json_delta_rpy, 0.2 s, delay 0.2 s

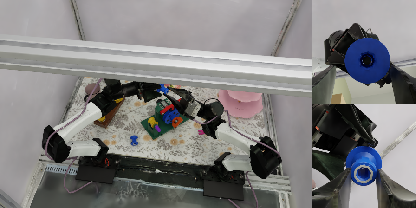R 154 -12 406, 3 89 46, 55 -40 73, 27. L 166 31 404, 37 -92 9, -18 2 98, 60. Camera -585 -59 1262, 62 8 -78, 13 -99 0

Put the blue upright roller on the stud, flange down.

{"right": {"position": {"x": 16.5, "y": -9.3, "z": -14.7}, "rotation": {"roll": -6.2, "pitch": 4.9, "yaw": -1.6}, "grip": 0.00}, "left": {"position": {"x": 4.7, "y": 16.9, "z": -11.0}, "rotation": {"roll": 2.3, "pitch": 3.2, "yaw": 0.5}, "grip": 0.70}}
